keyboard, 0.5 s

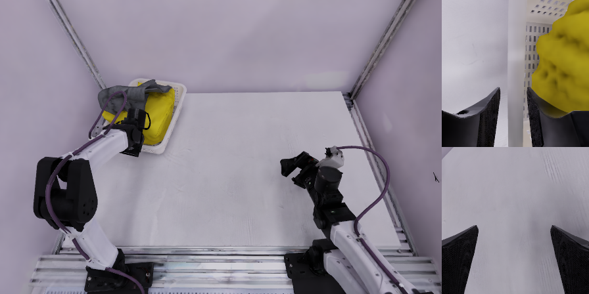R 229 719 393, -8 35 93, 82 56 -13, 88. L -358 754 505, -55 74 39, 18 -35 92, 31. Camera 829, -2 83 55, 100 3 0

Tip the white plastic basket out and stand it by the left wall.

L> x1
